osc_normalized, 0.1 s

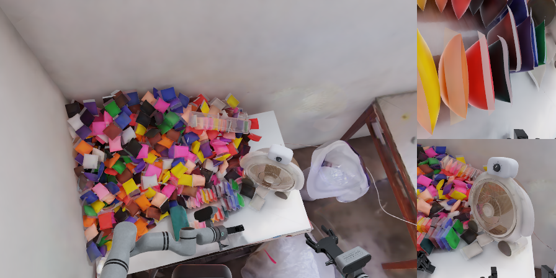R 236 -422 207, 77 30 -56, 37 -93 1, 64. L 290 -180 19, 22 -67 -71, 9 -71 70, 0. Camera 64 -21 1300, 45 -2 -89, -2 -100 1

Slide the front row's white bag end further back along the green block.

[0.000, 0.000, 0.000, 0.000, 0.000, 0.000, -1.00, -0.009, 0.033, -0.009, 0.006, 0.000, 0.007, 1.00]
